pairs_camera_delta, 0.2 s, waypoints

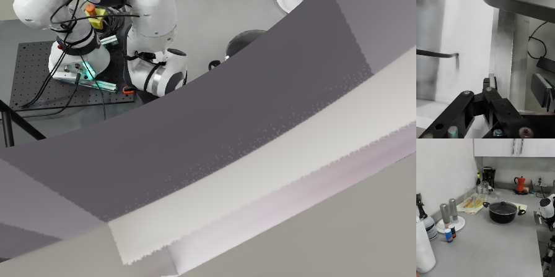R -176 -18 1258, -22 78 58, -48 -61 63, 45. Camera 1100, 0 -38 -92

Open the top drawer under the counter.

position x=-12 y=-16 z=+9 rotation rx=+0.3 ry=+0.4 rz=+1.9 grip=+1
